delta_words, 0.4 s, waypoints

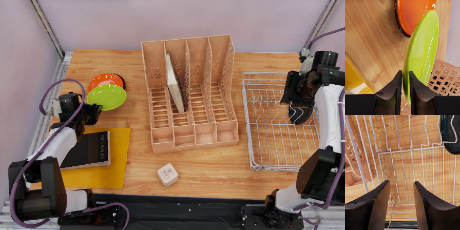R 378 747 501, -3 85 52, 98 14 -17, 35. L -292 844 541, -4 64 77, 20 -75 63, 6. Camera 961, -1 86 52, 100 1 0

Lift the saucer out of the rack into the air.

R right 105 down 24 away 43 cw 1 tipright 26 open 1 L left 28 down 21 away 105 tipaway 7 ccw 4 tipleft 1 close 6
